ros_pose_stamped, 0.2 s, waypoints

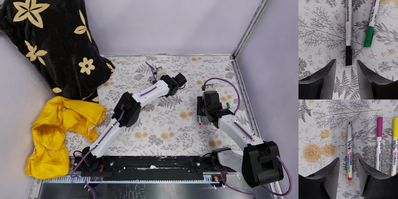R 282 -261 83, 68 1 -73, 1 -100 0, 28. L 420 -36 55, 64 33 -70, 45 -89 -1, 32. Camera -170 11 972, 50 2 -87, 0 -100 -2
right_pose: {position: {x: 0.2820, y: -0.2611, z: 0.0827}, orientation: {x: -0.931, y: -0.006, z: -0.366, w: 0.001}}
right_gripper: {position: 0.0283}
left_pose: {position: {x: 0.4199, y: -0.0355, z: 0.0550}, orientation: {x: -0.898, y: -0.209, z: -0.376, w: 0.094}}
left_gripper: {position: 0.0319}

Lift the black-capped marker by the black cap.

right_pose: {position: {x: 0.2820, y: -0.2611, z: 0.0828}, orientation: {x: -0.930, y: -0.005, z: -0.367, w: 0.002}}
right_gripper: {position: 0.0282}
left_pose: {position: {x: 0.4215, y: -0.0382, z: 0.0348}, orientation: {x: -0.899, y: -0.209, z: -0.375, w: 0.085}}
left_gripper: {position: 0.0327}
